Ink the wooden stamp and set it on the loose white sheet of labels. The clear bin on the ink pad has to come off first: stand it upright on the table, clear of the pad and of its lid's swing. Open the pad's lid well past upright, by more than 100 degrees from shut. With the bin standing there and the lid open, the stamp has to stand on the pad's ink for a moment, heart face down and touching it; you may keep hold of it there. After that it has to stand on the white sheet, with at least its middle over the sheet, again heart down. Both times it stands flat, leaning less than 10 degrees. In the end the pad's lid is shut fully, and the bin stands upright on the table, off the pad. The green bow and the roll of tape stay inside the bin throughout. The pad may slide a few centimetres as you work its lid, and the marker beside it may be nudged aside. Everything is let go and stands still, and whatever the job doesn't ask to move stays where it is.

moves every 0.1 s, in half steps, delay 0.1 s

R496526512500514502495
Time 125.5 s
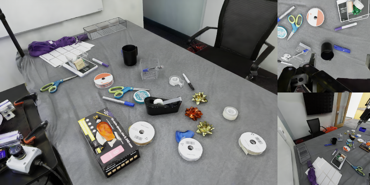C542 R425546449517598513447498585087e331472355

R491554526498528506495
R491556528498528504500
R493570534496534506500
R495576534496540504500
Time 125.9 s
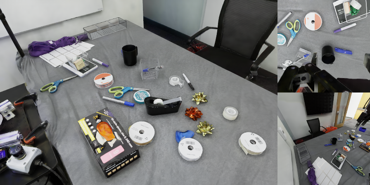C542 R423552453515598511456496590082e333472358

R502562524496534502500
R501566526496538502491
R499570528496542504491
R502558524496534502494
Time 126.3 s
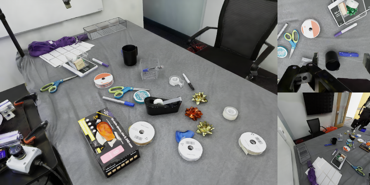C542 R421563458513599506476497597072e338472363

R499564530496536504496
R499570534496540504500
R503556530496534502500
R503562534496536504495
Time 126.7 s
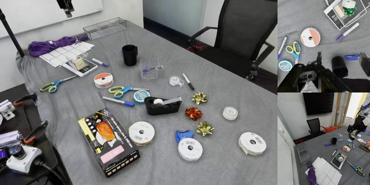C542 R419572462511599503491498600068e343472368

R503566540496540504495
R505554534498534504500
R503562540498536504496
R503568542496540504500
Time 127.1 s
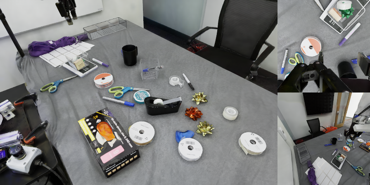C542 R417582466508600500509500600062e349473374

R503554536496534504500
R501562542496538504495
R499568546498540504495
R501556540498534504500
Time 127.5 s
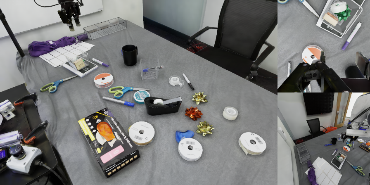C542 R416593471504600496530502595053e357476380

R497564544498536504495
R497570548496540506495
R499556542496534504500
R499562544496534504500
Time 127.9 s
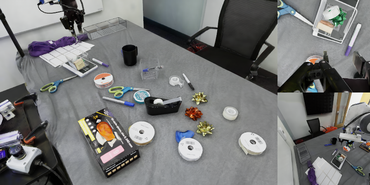C542 R415601475500600495544505590048e363479385

R501560540496534502500
R501558538496534502500
R503542530498524500500
R505536526498520500491
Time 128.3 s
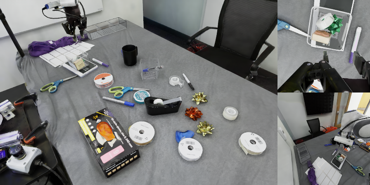C542 R413610480496600494558508581048e369484391

R508530524498518500491
R508526522498518500494
R508524520498516500500
R506522520498514498500
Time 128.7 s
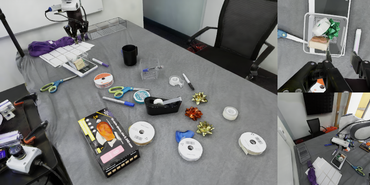C542 R413615482494600493564509576039e372487394

R506520518498514498500
R504518518498512498500
R504518516498512498500
R506516514498510498500
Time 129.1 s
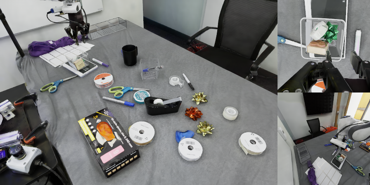C542 R412618484493599493569510572039e374488396

R508512512500508498500
R508506508
R508502506
R506500506
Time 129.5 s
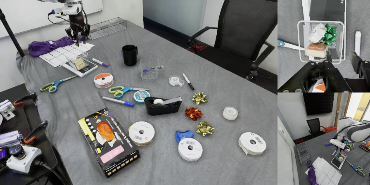C542 R412619485492599493570510570039e374490397

R506500506
R504500506
R504500504
hold
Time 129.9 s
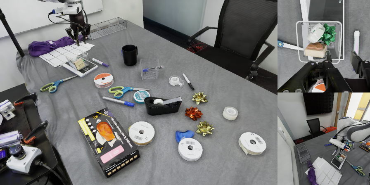C542 R413619485493600494571510569039e374490398

hold
hold
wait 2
R500526498498498500500
R502546498
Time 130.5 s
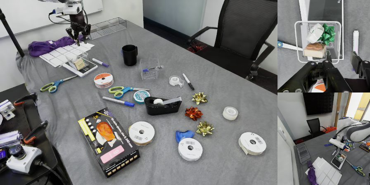C542 R413619486493600493572510569039e374490398

R502548500
R502552502500496500500
R504546502
R504538502
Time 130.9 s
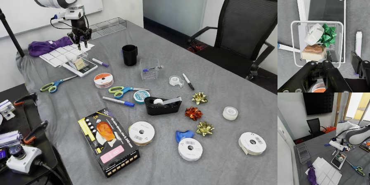C542 R413626485493599493571510570039e376493400

R504532502
R504522502
R502518502500498500484
R500516502500498500484
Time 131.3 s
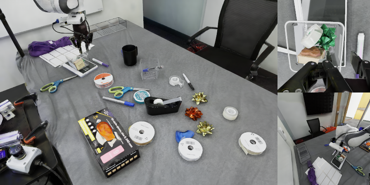C542 R413631485493599493570510570038e378495402

R498516500500498500487
R498518500
R498518498
R500512498
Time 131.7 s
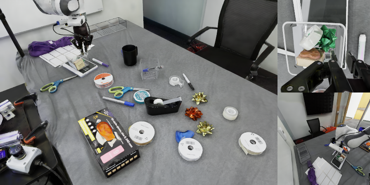C542 R413634485493599492570511571023e379496403

R500506498
hold
hold
hold
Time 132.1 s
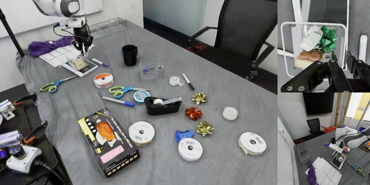C542 R413635485493599492570511571023e379497404

R500498500502500498476
R500498500502500500476
R500500498500500500480
R498500496500500500490
